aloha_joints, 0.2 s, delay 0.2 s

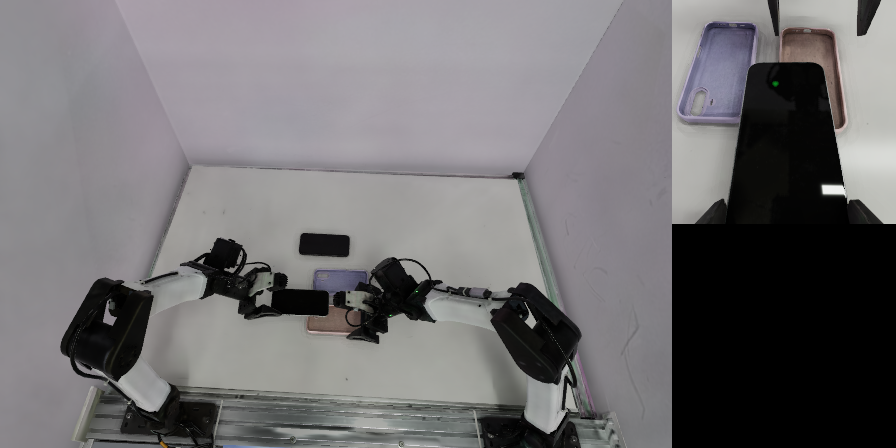R joints 48 114 65 -6 -29 -32, 245 -3 44, -3 69 -72, -100 -1 4, 94. L joints -17 97 46 -17 46 60, 276 187 69, 3 -76 -65, -100 -5 0, 71. Camera -117 17 992, 56 3 -83, 5 -100 0
[-0.304, 1.693, 0.810, -0.293, 0.809, 1.039, 0.75, 0.844, 1.995, 1.131, -0.107, -0.500, -0.563, 0.99]

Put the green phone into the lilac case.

[-0.271, 1.832, 1.041, -0.456, 0.855, 1.131, 0.32, 0.771, 1.763, 1.046, -0.264, -0.542, -0.620, 1.00]
